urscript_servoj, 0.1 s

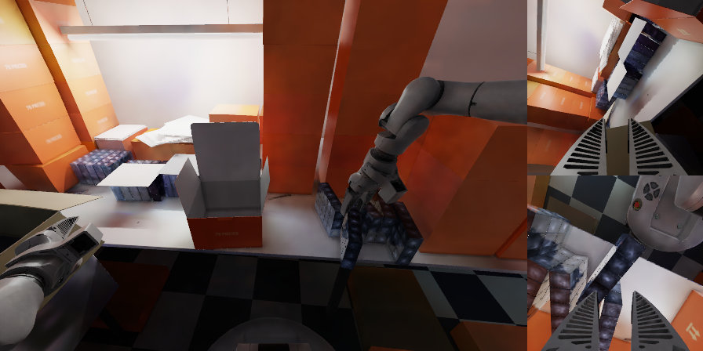R joints 27 -54 -105 -84 -64 68 21, 430 -276 195, 20 8 -98, -35 94 0, 56. L joints 133 40 -29 -154 16 54 4, 270 503 283, 85 41 -34, -14 -44 -88, 36. Base. Head 0 33. Camera -117 25 694, 84 0 -55, 0 -100 -1
servoj([0.4724, -0.9461, -1.8297, -1.4604, -1.1115, 1.1838, 0.3709]) # right
rq_move(135) # right
servoj([2.3291, 0.7050, -0.5020, -2.6810, 0.2788, 0.9348, 0.0697]) # left
rq_move(179) # left
set_base([0.000, 0.000, 0.0000])
set_head([0.0000, 0.5761])

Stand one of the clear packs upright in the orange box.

rq_move(137) # right
rq_move(178) # left
set_base([0.008, 0.006, -0.0086])
